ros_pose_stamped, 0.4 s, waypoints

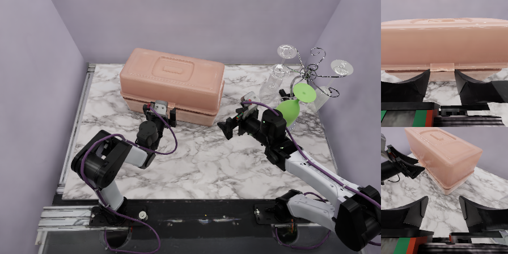R 310 -108 204, 76 60 -23, 62 -79 0, 86. L 395 134 141, 97 -24 3, -24 -97 -1, 69. Camera -164 56 955, 50 -2 -87, -2 -100 2
right_pose: {position: {x: 0.3096, y: -0.1075, z: 0.2042}, orientation: {x: -0.740, y: -0.256, z: -0.588, w: 0.204}}
right_gripper: {position: 0.0859}
left_pose: {position: {x: 0.3949, y: 0.1344, z: 0.1414}, orientation: {x: 0.692, y: -0.088, z: 0.711, w: 0.085}}
left_gripper: {position: 0.0693}

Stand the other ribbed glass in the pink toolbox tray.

right_pose: {position: {x: 0.3096, y: -0.1075, z: 0.2044}, orientation: {x: -0.740, y: -0.256, z: -0.588, w: 0.204}}
right_gripper: {position: 0.0864}
left_pose: {position: {x: 0.3957, y: 0.1340, z: 0.1216}, orientation: {x: 0.710, y: -0.094, z: 0.693, w: 0.086}}
left_gripper: {position: 0.0283}
